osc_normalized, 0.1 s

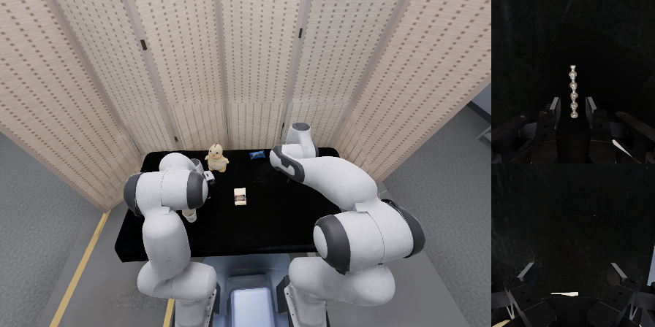R 483 -198 276, 2 -2 -100, -100 -6 -1, 85. L 482 278 49, 1 1 -100, -87 -50 -1, 32. Camera -120 33 1109, 63 -1 -78, -1 -100 1

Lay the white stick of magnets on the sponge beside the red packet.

[0.000, 0.000, 0.000, 0.004, -0.007, 0.002, -1.00, 0.000, 0.000, 0.000, 0.000, 0.000, 0.000, 0.24]
